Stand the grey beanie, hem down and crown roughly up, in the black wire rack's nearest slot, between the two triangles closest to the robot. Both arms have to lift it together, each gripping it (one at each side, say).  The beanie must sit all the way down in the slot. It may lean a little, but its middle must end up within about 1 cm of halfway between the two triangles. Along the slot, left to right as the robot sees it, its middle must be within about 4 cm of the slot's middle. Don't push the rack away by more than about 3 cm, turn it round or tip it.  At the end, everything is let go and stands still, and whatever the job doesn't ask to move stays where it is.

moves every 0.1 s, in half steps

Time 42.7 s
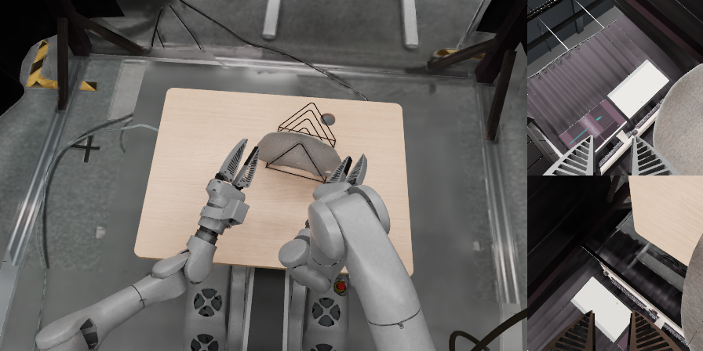C564 R566761392546521586428566522034e546663315 L497765405541478588571569485034e401746285

hold
hold
hold
hold
hold
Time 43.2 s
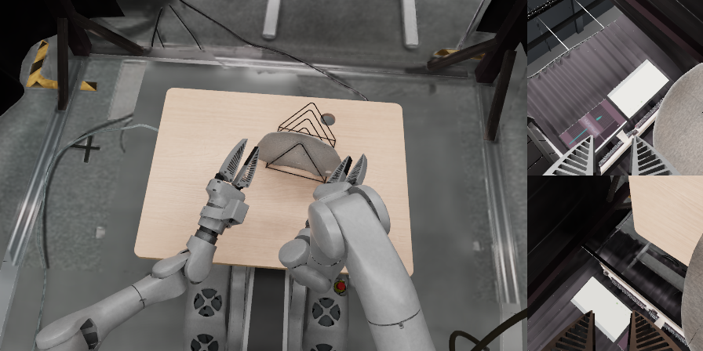C564 R566761392546521586428566522034e546663315 L497765405541478588571569485034e401746285

hold
hold
hold
hold
hold
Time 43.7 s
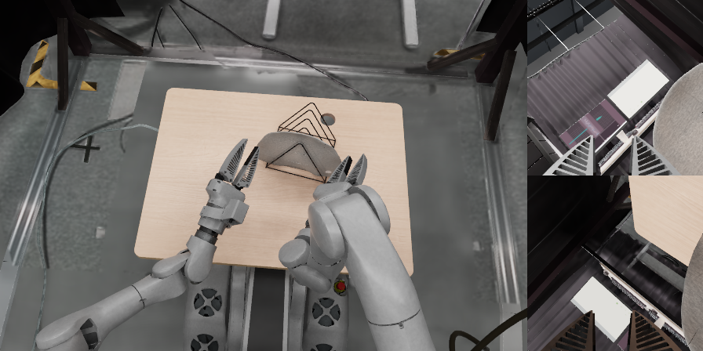C564 R566761392546521586428566522034e546663315 L497765405541478588571569485034e401746285

done
